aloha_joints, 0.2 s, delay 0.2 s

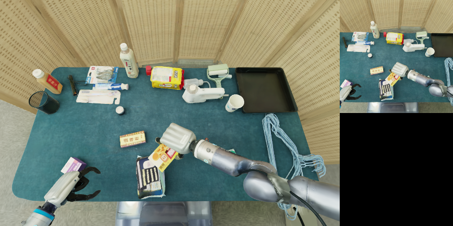R joints 53 -69 29 -105 -59 11 -38, 346 -16 165, -38 33 -86, 65 76 0, 67, tips -14 85 140, -18 143 150, -25 79 87, -35 84 69, -49 88 54. L joints -29 -69 32 -117 77 87 -12, 220 253 131, 10 -74 -66, 97 22 -11, 57, tips -13 77 141, -4 124 160, 12 71 98, 28 78 86, 43 82 74. Camera 267 -13 765, 36 0 -93, 3 -100 1
[-0.500, -1.198, 0.557, -2.047, 1.348, 1.515, -0.218, 0.59, -0.013, 0.077, 0.141, -0.004, 0.124, 0.160, 0.012, 0.071, 0.098, 0.028, 0.078, 0.086, 0.043, 0.082, 0.074, 0.934, -1.210, 0.498, -1.826, -1.027, 0.196, -0.662, 0.72, -0.014, 0.085, 0.140, -0.018, 0.143, 0.150, -0.025, 0.079, 0.087, -0.035, 0.084, 0.069, -0.049, 0.088, 0.054]

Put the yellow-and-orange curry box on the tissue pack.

[-0.500, -1.198, 0.557, -2.047, 1.348, 1.515, -0.218, 0.58, -0.013, 0.077, 0.141, -0.004, 0.124, 0.160, 0.012, 0.071, 0.098, 0.028, 0.078, 0.086, 0.043, 0.082, 0.074, 0.793, -1.592, 1.047, -1.521, -1.049, -0.645, -1.121, 0.55, -0.014, 0.084, 0.140, -0.018, 0.143, 0.150, -0.025, 0.079, 0.087, -0.035, 0.084, 0.069, -0.049, 0.088, 0.054]
